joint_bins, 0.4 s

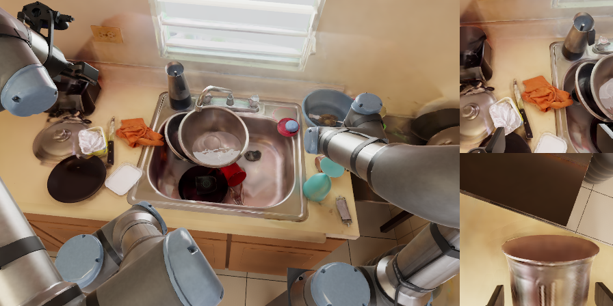R joints -84 -101 -124 -44 86 75, 474 -413 181, 2 -6 -100, -94 -35 0, 88. L joints -45 -54 -109 -85 70 42, 381 374 568, 49 1 -87, -1 -100 -2, 88. Camera -125 -44 1070, 55 3 -83, 10 -100 3

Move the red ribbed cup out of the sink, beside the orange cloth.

129 142 135 107 128 129 255 94 132 111 153 150 89 255
